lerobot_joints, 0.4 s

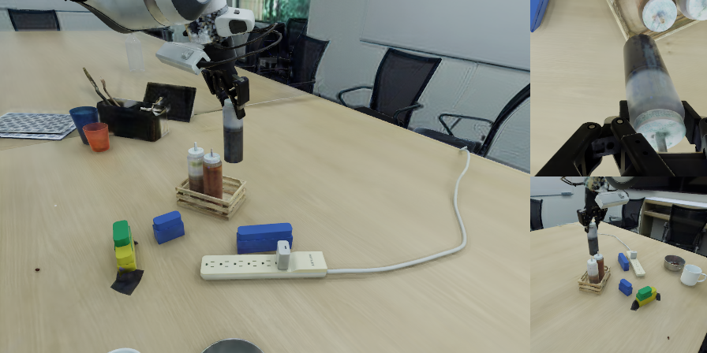R joints 11 48 13 -61 -21 124 29, 804 244 268, 31 -3 -95, 5 100 -1, 49. Camera 371 -262 502, 63 57 -53, 70 -71 6
{"j1.pos": 10.9, "j2.pos": 48.2, "j3.pos": 13.0, "j4.pos": -60.9, "j5.pos": -20.9, "j6.pos": 124.2, "j7.pos": 29.0, "grip.pos": 55}

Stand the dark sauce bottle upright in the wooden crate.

{"j1.pos": 11.2, "j2.pos": 52.6, "j3.pos": 12.4, "j4.pos": -58.9, "j5.pos": -20.8, "j6.pos": 127.2, "j7.pos": 28.6, "grip.pos": 10}
